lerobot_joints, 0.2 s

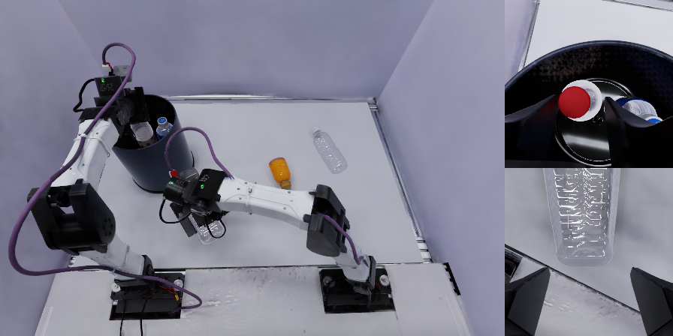R joints 71 124 115 -65 12 36, 162 125 125, 28 19 -94, 56 -83 0, 87. L joints 4 97 86 -25 -6 -2, 475 361 235, 80 16 -58, 18 -98 -3, 49. Camera -110 9 856, 52 -2 -85, -2 -100 1
{"right_j1.pos": 71.1, "right_j2.pos": 124.4, "right_j3.pos": 115.4, "right_j4.pos": -65.2, "right_j5.pos": 11.7, "right_j6.pos": 35.6, "right_grip.pos": 100, "left_j1.pos": 3.9, "left_j2.pos": 96.6, "left_j3.pos": 86.1, "left_j4.pos": -25.1, "left_j5.pos": -5.9, "left_j6.pos": -1.6, "left_grip.pos": 56}

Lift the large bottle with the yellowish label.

{"right_j1.pos": 71.3, "right_j2.pos": 125.2, "right_j3.pos": 114.3, "right_j4.pos": -63.2, "right_j5.pos": 11.6, "right_j6.pos": 35.8, "right_grip.pos": 100, "left_j1.pos": 3.6, "left_j2.pos": 93.9, "left_j3.pos": 87.6, "left_j4.pos": -28.9, "left_j5.pos": -6.1, "left_j6.pos": -1.7, "left_grip.pos": 57}
